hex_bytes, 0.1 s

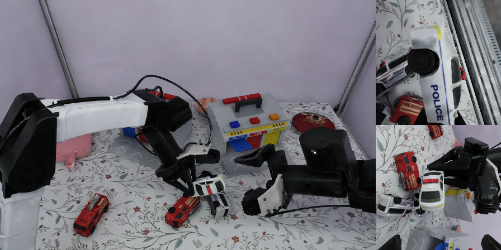R 126 457 363, -76 48 44, -30 -86 41, 81. L 2 524 385, 50 76 -41, -31 -29 -91, 22. Camera 657, -1 64 77, 100 1 0

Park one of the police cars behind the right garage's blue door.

8008008008017FA8042667FF8058067F17F87FBFFF
